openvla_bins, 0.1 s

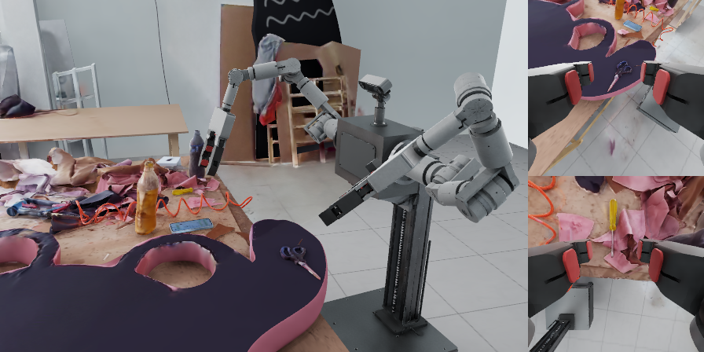R -270 -37 2202, -32 92 20, -38 -32 87, 106. L 202 90 1284, -58 53 62, 58 -28 77, 106. Base. Head 0 36. Camera 831, 0 -94 -34

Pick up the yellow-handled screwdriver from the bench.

128 128 128 128 128 128 255 128 128 128 128 128 128 255 132 128 128 128 128
